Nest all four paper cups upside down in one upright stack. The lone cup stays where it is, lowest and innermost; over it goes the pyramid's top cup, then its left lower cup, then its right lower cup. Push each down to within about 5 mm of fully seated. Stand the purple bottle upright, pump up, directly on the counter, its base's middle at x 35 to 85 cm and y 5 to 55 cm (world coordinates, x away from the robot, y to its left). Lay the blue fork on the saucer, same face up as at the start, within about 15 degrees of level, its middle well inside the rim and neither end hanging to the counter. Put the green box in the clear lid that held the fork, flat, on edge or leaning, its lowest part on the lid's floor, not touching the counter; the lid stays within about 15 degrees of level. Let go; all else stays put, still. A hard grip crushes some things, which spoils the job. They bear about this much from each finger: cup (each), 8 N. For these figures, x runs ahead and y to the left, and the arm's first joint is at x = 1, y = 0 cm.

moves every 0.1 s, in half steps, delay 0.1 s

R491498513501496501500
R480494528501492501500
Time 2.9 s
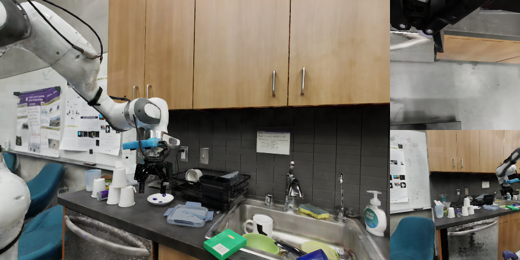C501 R464559410501595470412515544088e393454342

R457488561506482503500
R437482592509472505500
R424476618512466508500
R419472629513464507500
R419474632512462508500
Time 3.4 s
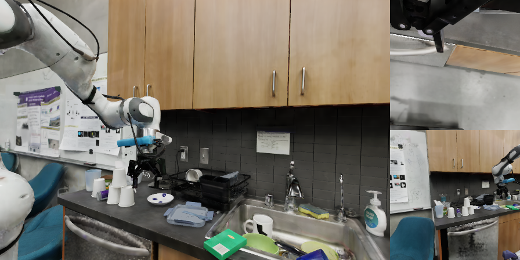C501 R457558420503596473407513535088e393454343

R421476634512462508500
R422476635512462511500
R424476636512462511500
R422476638512462511500
R422476638512462511500
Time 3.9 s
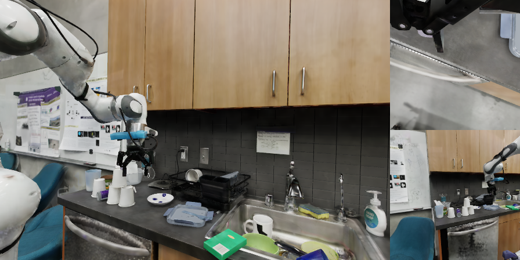C501 R439553444506598481401508510088e394454349

R419478638512462511500
R418478639513462509500
R420480641513460509500
R420482641510460509500
R418486642510460509500
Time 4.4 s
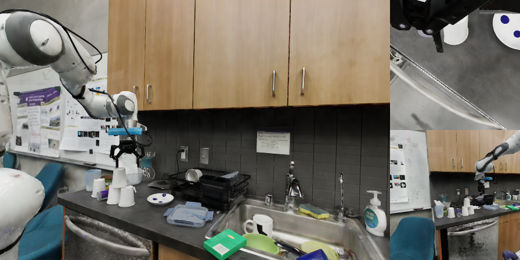C501 R423549467505599490401504487088e395455359

R417490644512462511500
R417492644512462511500
R418494639512462511500
R434494619507468510500
R449494597506476508500
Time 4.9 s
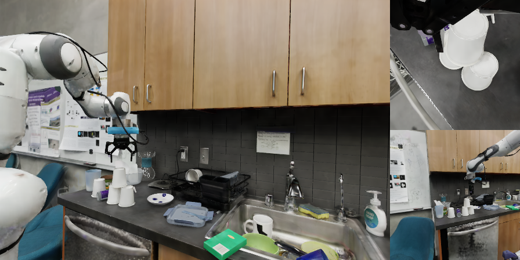C501 R408547489503600497407502464088e397458373

R470494565505484507500
R485494540503492506500
R494492521502494504500
R495490514
R495490509
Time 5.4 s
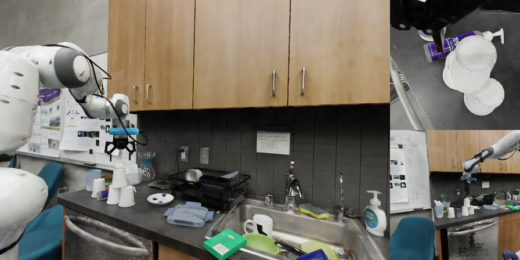C501 R404548498502600500410501457088e398461380

R495490509
R495492506
R497496503
hold
hold
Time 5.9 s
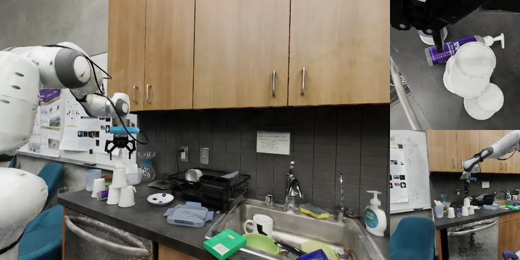C501 R403546500500600500410500455088e398461381

hold
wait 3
R499514499
R497528500
R496560502
R494588503501502499500
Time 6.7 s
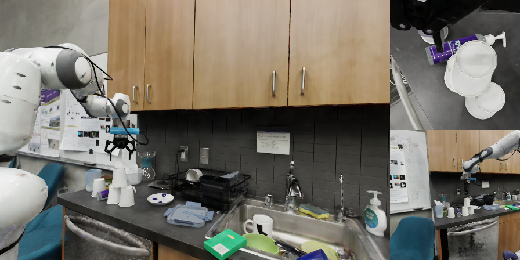C501 R403548499500600499411499455088e398462382

R494600503
R496598502
R497572500
R501546499506504497500
R501520499506504497472
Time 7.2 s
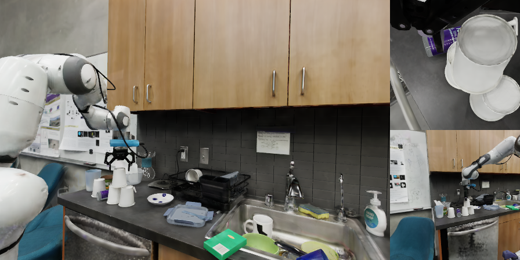C501 R402562500498600498411497455088e399464386

R503508497506504497472
R503502497504504496475
R503502497504504496485
R503502497504504496495
R503502497504504496500
